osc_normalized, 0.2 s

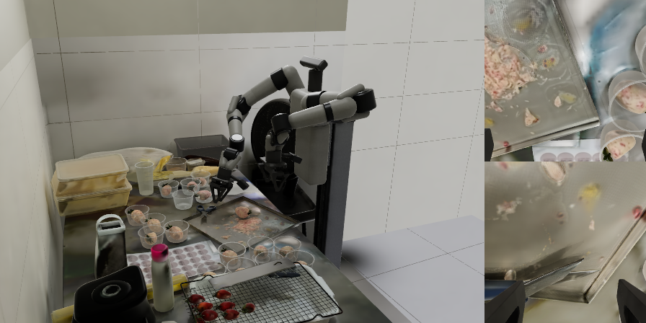R 458 85 104, 31 12 -94, 60 74 29, 55. L 310 289 233, 1 0 -100, 0 100 0, 89. Camera 941 1622 858, -34 -88 -34, -93 36 0

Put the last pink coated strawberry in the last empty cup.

[-0.148, 0.002, -0.040, -0.012, 0.128, -0.203, -0.22, 0.000, 0.000, 0.000, 0.000, 0.000, 0.000, -0.98]
